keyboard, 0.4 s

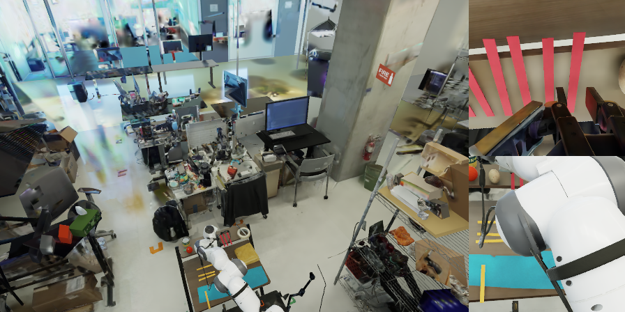R -221 1858 1375, -11 93 35, -96 0 -28, 27. Camera 2040, 0 57 82, 100 0 0

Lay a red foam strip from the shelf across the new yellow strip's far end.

> f11
